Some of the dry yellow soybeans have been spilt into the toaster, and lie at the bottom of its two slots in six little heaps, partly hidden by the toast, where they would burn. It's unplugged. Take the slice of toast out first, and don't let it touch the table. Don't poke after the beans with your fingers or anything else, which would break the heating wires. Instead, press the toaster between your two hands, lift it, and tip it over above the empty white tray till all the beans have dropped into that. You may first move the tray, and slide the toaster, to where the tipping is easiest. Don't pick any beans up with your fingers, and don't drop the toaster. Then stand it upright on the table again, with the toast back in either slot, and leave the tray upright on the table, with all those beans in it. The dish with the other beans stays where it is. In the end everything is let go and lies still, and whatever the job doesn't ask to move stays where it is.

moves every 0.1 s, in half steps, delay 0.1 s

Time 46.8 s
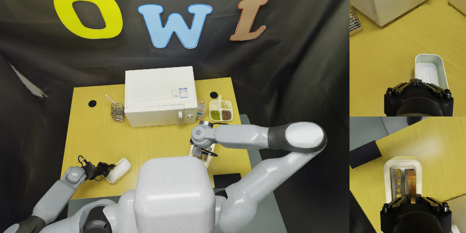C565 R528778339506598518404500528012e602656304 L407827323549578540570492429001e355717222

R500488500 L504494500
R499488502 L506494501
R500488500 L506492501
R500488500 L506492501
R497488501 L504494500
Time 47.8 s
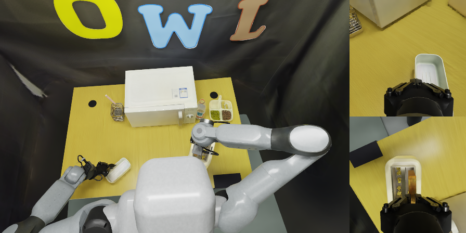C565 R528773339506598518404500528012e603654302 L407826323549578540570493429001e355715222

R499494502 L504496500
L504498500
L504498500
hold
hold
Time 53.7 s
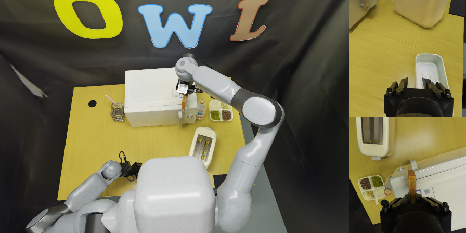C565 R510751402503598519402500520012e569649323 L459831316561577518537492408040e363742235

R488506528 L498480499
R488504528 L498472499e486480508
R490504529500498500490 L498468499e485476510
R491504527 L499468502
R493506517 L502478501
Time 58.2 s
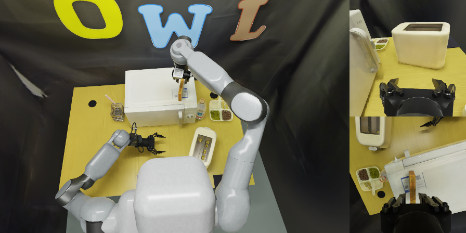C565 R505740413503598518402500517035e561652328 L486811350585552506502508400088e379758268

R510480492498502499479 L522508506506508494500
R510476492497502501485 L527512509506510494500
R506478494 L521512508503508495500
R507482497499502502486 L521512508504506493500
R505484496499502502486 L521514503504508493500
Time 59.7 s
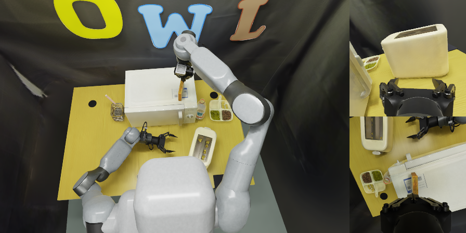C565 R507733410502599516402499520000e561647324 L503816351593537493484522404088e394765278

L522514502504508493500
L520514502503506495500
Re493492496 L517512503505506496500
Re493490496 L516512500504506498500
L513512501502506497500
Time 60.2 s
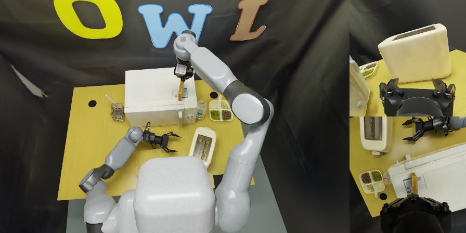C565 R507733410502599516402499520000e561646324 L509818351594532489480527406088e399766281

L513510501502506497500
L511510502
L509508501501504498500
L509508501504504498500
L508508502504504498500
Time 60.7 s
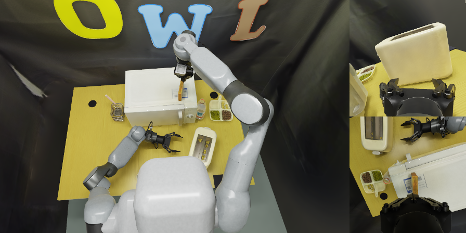C565 R507733410502599516402499520000e560646324 L512820351594530486477529407088e403767284

L508508502
L508506502501502498500
L504506500
L504506500501504498500
L507506500
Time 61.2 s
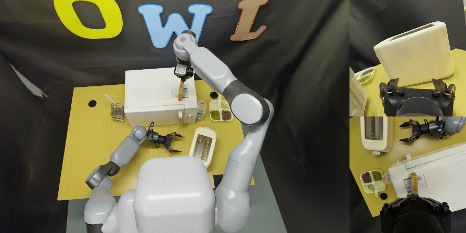C565 R507733410502599516402499520000e560645324 L514821351595528484475531408088e406767285

L509506501501502498500
L509506501501504498500
L508506502501504498500
L508504502502502497500
L504508500503502499500
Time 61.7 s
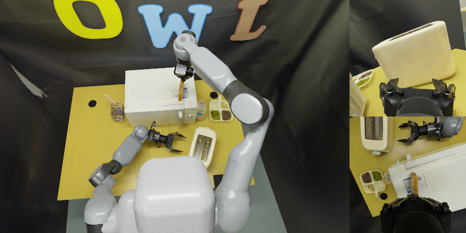C565 R507733410502599516402499520000e560645324 L516821351595526482473533409088e409767287

L503506499
hold
hold
hold
R510506499499504502500e507502500
R534526490491512507500e527508497
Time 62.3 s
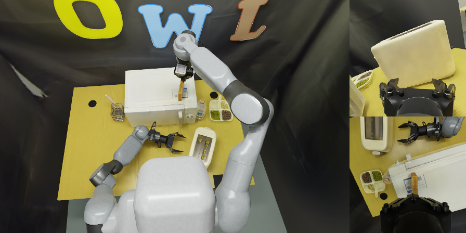C565 R507733410502599516402499520000e562646323 L517822351595526481473534410088e410767288

R573552476482524515500e554516495
R609578462473538521500e582528491
R633602444465550528500e603538482
R643618424459560534500e619550473
R648630404454570538500e628560460
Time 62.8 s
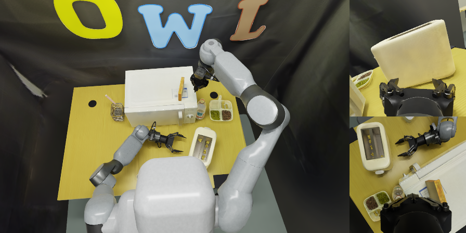C565 R527749401485599497413488548000e577651320 L517822351595526481473534410088e410767288

R640634385451578543500e635568445
R629636369448582544500e634576431
R611630359447586546500e627582419
R592622357447588546500e615584408
R577614358448586544500e600584401
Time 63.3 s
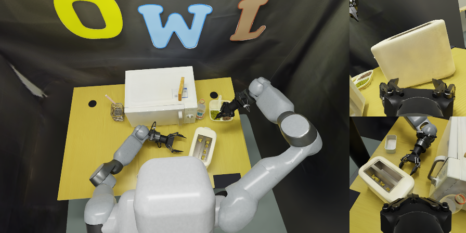C565 R555780372440579484469496595000e606667306 L517822351595526481473534410088e410767288

R560604364449582542500e585582399
R545592373451576539500e568576401
R531580388457568533500e553566406
R523564407466556526500e539554419
R513546427474542520500e526540436
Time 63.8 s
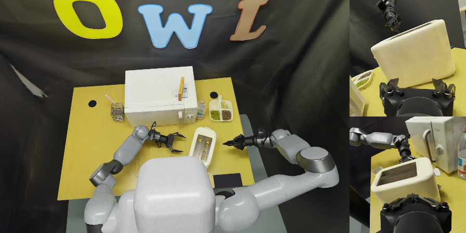C565 R566802343415552508529534590000e623684285 L517822351595526481473534410088e410767288

R508530456484524511500e514526462
R501510482494510506500e505512484
R500502496
hold
hold
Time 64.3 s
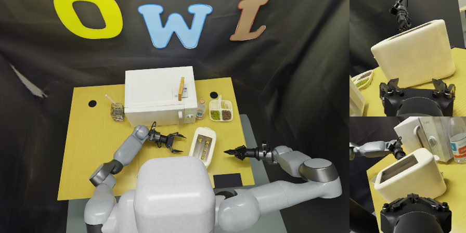C565 R568807335413547516539544581000e626689278 L517822351595526481473534410088e410767288

hold
R493510500 L505500499498500499500
R487520502 L508500498
R483526501 L511500497497502498500
R484530500e492514525 L511500497
R490520497e498512511 L507500497
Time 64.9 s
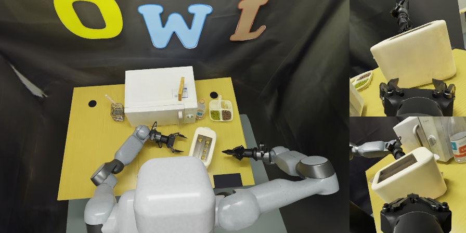C565 R565810336413546517539544581000e625691281 L518822351595525480473533410088e411767288

R490520497 L505500496498500499500
R488524500 L509500496496500500500
R483526501 L512500495
R481528500 L510500494496500500500
R488518500 L504500498
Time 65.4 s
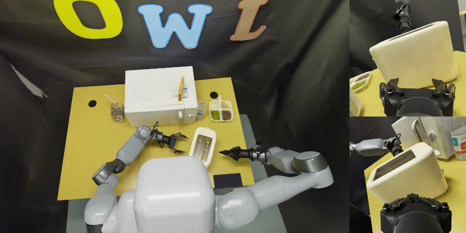C565 R562815337413546517539544581000e624693286 L521822350595524480472531409088e413767289

R489520498e497516505 L507500497
R487522502e497520505 L508502495497502498500
R486524501 L510500494
R487526499 L508502498
R487518502 L505500499497500501500
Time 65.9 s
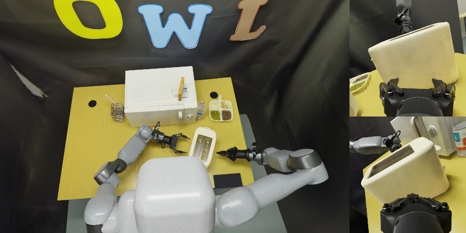C565 R559820337413546517539544581000e622697290 L522822349595523478472530409088e415768290

R488518500 L507500497
R489516503e499516502 L507500497497500498500e497494510
R488518500e501518498 L507500497e498494511
R492514502 L503504499
R494514499 L503502499
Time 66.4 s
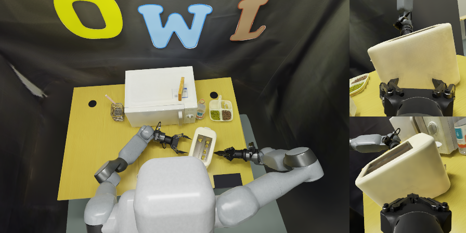C565 R556823338413546517539545581000e621700292 L524822349595522478472528408088e415767291

R492512502 L503500499497500501500
R492512502 L504500498
R495512501e500514496 L504498498
R496508500e504512489
R498500503 L505496499
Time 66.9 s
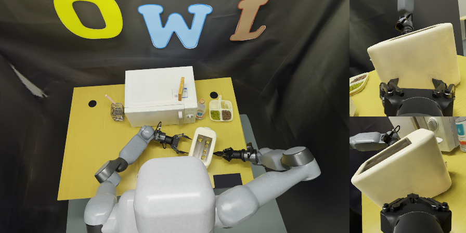C565 R554826338413546516539545581000e620702294 L525822349595522478472527408088e415767291

R499498502 L508494498
R493496503 L509492496499502497500
R496496502 L508494495
R496496502502498501500 L509494496
R496496502e505506487 L512492495
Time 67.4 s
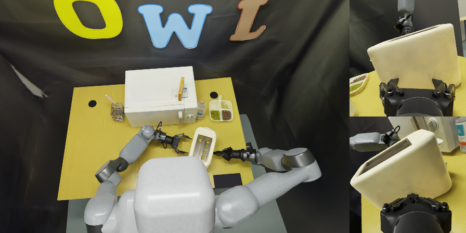C565 R553825338413546516539545581000e621703292 L526822349595522477472527408088e416767292

R492494505e506506485 L513490494
R495496504 L512490495
R492494505 L515488495500502496500e497496505
R490492506 L517486494e499496506
R487492506502498504500 L520484493
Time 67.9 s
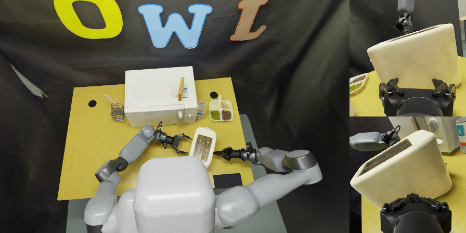C565 R553825338413547516539544581000e622703290 L526821349595522477472527408089e416766292

R487492506 L519484495
R487492506e501504494 L517484494
R487492506e502502492 L517484494
R487492506 L517484494
R487492506 L517484494
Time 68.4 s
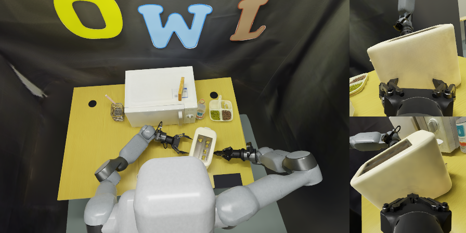C565 R553825339413546516538544581000e622704289 L526821349595522477472527408089e415766292

R487492506 L516484496
R487492506 L516484496
R487492506 L517484494
R487492506 L517484494
R487492506 L517484494
R487492506 L517484494
R487492506 L516484496
R487492506 L516484496
R487492506 L517484494
R482488508 L523480493501502494500
R478486510 L527476493502502492500
R477482512 L527474493502502492500
R477478512503498507500 L526470495502502492500
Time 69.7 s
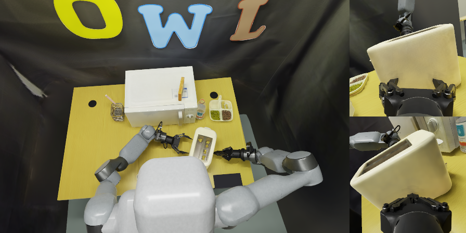C565 R553825339413547516539545581000e622703289 L526821349595522477472527408089e415766292

R478472510505498508500 L526462495502502492500
R476466509505498508500 L527456493501502491500
R467460508505498508500 L518454492500502493500
R458458508506496510500 L508452491501502494500
R458462508506496510500 L510458492502502492500
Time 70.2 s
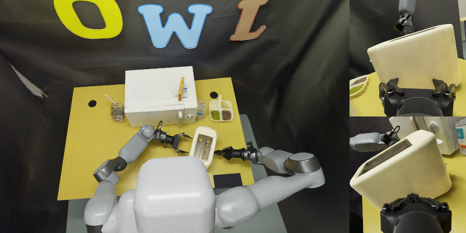C565 R553823339413546517539544581000e623702287 L525818349595522477472527408089e413766292

R458466508504496509500 L508460491501502491500
R452466506502498508500 L502462489500502493500
R448464506505496508500e504500489 L497460489501502494500
R450464505505496508500 L502460489502502492500
R450466505504498509500 L502462489501502491500
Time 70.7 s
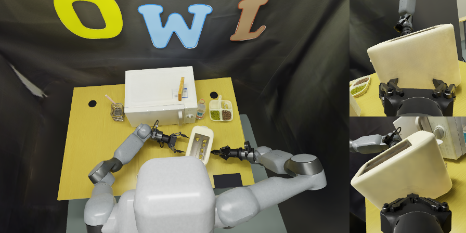C565 R547819339411544516537545582000e624702285 L520815349595522478472527408089e408765290

R448468502504498509500 L498464487500502493500
R445466502505496508500 L495464488501502494500
R447466503505496508500 L497464489501502494500
R449466504505496508500 L499464490501502491500
R449466504505496508500 L497466489501502491500
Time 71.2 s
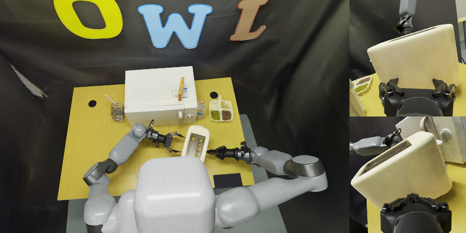C565 R541816338411542517536545582000e624701284 L514812348595522478472527408089e403764288

R447466503502496508500 L497466489500502493500
R447466503502496508500 L497466489501502494500
R447466503505496508500 L497466489501502494500
R444466504505496508500 L496466491501502491500
R445466502505496508500 L494466490500502493500
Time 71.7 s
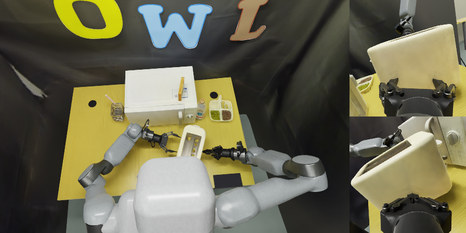C565 R534814338410541517536545582000e624701284 L507809347595522478472527408089e398763286

R447466503505496508500 L497468489501502494500
R445466502504494509500 L497470489501502494500
R445470502504494509500 L494472490500502493500
R443470501505496508500 L494474490502502492500
R446472501505496508500 L497476489502502492500
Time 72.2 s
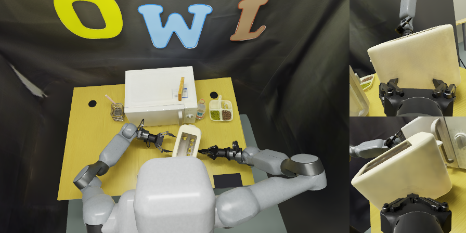C565 R528812338409539517535545582000e624701285 L500807347595522478473527408089e393761284

R454472499503496507500 L507478488500502493500
R457474502503496507500 L508476491500502493500
R455472501504496509500 L506474490501504494500
R455470501504496509500 L505474491501502494500
R457472502503496507500 L508474491501502494500
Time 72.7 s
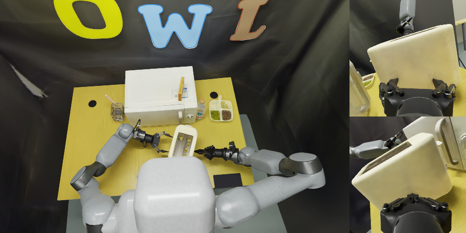C565 R523811337409538517534545582000e623701287 L496807347595522479473527407089e391760283

R459472503503496507500 L511474490502502492500
R460472502505496508500 L511476490501504491500
R460472502505496508500 L512476491500504493500e494492506
R461472500505496508500 L512480491501502494500e492492505
R461470500504494509500 L512480491
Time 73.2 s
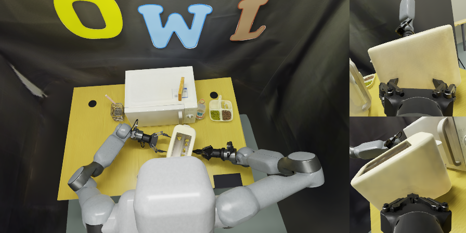C565 R520811337409538517534545582000e623702288 L493806346595521479473527408089e389759282

R462470501504494509500 L515476490501502494500
R465472500505496508500 L518474490500504493500
R467472501503496507500 L518474490500504493500
R464470502505496508500 L515476490501504494500
R461468503504496509500 L514476492501502494500
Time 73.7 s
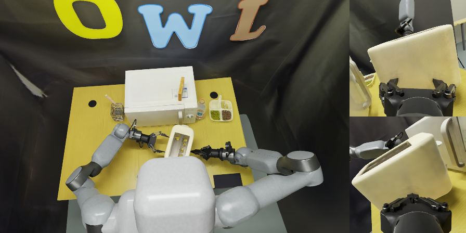C565 R517810337408537516533546583000e622702289 L490805346595522478473527408089e387757282

R461468503504496509500 L514474492500502493500
R464470502504496509500 L517472491501502491500
R464470502505496508500 L515474490501502494500
R467472501505496508500 L518476490501502494500e495494504
R469472500503496507500 L522478490501504494500
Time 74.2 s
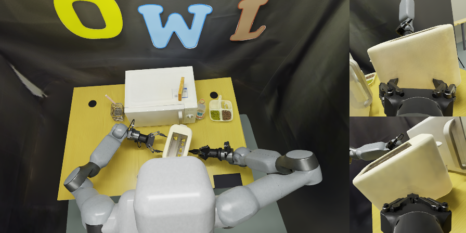C565 R515809337408535516532546583000e622702290 L488805346595522479474527407089e385757281

R472474500503496507500 L524478491502504492500
R473474503503496507500 L526478492501504491500
R473472503503496507500 L526478492500502493500
R473472503503496507500 L526480492500502493500
R473472503505496508500 L526480492501502494500
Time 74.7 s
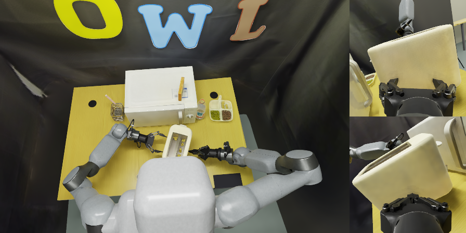C565 R515809337408535516532546583000e622703290 L488804346595522479473527408089e384756282

R473472503505496508500 L526480492501502494500
R473474503503496507500 L526480492501504494500
R474476501503496507500 L527480490500504493500
R474474501503496507500 L527480490500504493500
R475474504503496507500 L526480492500502493500
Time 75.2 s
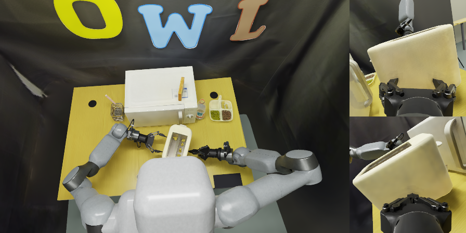C565 R515809337408535516532546583000e622703290 L488804346595522479473527408089e384756282

R475474504503496507500 L526480492500502493500
R475474504503496507500 L527480493501502491500
R474464505514496504500 L525470494511502493500
R473454507522496502500 L524460495521500492500
R466444506527494502500 L518450492524498491500
R465446505527492502500 L515448490524496491500
R463446504525492501500 L512446488527496490500
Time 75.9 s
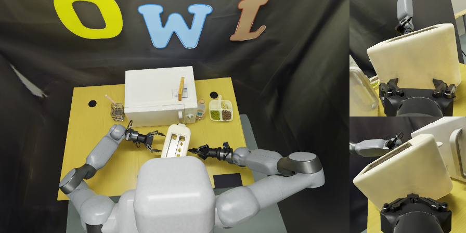C565 R514806338409536519532534589000e623701287 L486802347596524484476539411089e381754278

R468456502517494503500 L519456488517498491500e494512466
R467458501517494503500 L517458487515498490500e498514464
R464460502520490502500 L510458487520494491500
R457452502521488503500 L504452486521492492500
R460458502520490502500 L508456486517496491500
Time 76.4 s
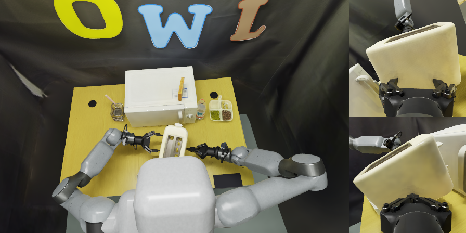C565 R510801339409536520529519594000e624700285 L483797346596526495481553417090e376754268

R460462502519490504500 L506458485517496491500
R456460500519488504500 L503460488518494492500
R452460499520488502500e497506505 L499458486520492493500e489502447
R454460499520488502500e498506503 L500460484518492492500e493504449
R455462497518488506500 L501460482517492491500
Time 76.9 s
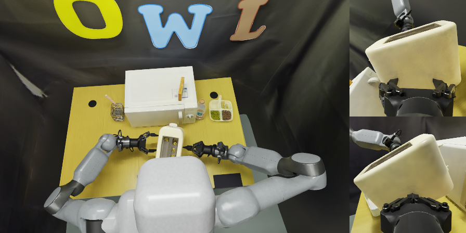C565 R505797341409536520523504597000e624700286 L477793345596526507488565425090e371752258

R454464496518488506500 L500462481518494492500
R451466496519488504500 L497462482518494492500
R452466495519486504500 L497462482517492494500
R460470493511490504500 L507466483511496493500
R459470494511490504500 L507468483511496493500
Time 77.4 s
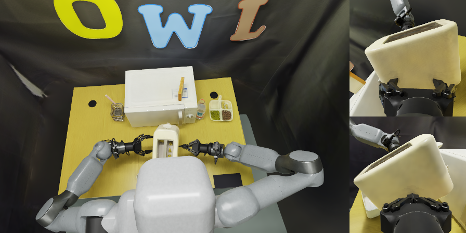C565 R500794342408535518516492598000e623701289 L472790344595525519494574433090e367749246

R455468494514488504500 L502466485515494495500
R449466493518484506500 L495464481516492493500
R449466493518486506500 L495464481517492494500
R462472494510490506500e494512510 L507468483510496494500e484476484
R462474494510490506500e494514510 L507470483510498494500e482472487
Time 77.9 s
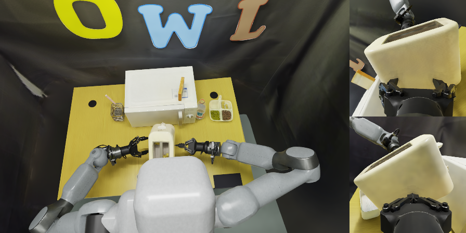C565 R494792342407533516510481598000e621701293 L466789343592523530499581441090e365745238

R457474493513488505500 L504468481515496495500
R453474493516486505500 L499468478515492495500
R451472492518486506500 L496468479515492495500
R462474494510490506500 L507470483510496494500
R461476491509490508500 L507472483510496494500e483468493
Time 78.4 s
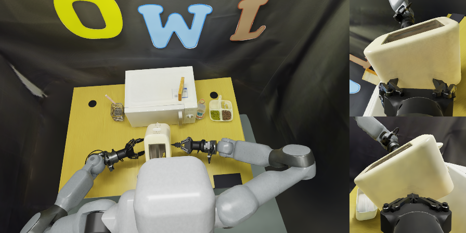C565 R488791343406532513503471596000e619704296 L460787341589521540502587450090e362738232

R456474492514488508500 L501470482514494497500e479458492
R451476489515484506500 L496474479515492498500
R452476490516486505500e486518520 L496474479515492498500
R450474494517486507500e484522519 L495472481516492496500
R450476494515486509500 L494474483515492498500
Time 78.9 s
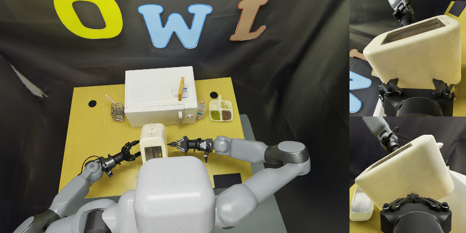C565 R482789343405530509496460592000e616706300 L454786340584518551504592461090e358730228

R451478492517486507500 L494476483515490498500e489468491
R452478490515488506500 L496476484515492498500e490470494
R452480490515488509500 L497478482515494498500
R453480489515486509500 L496480484517494499500
R450480487517484510500 L493480484519492500500
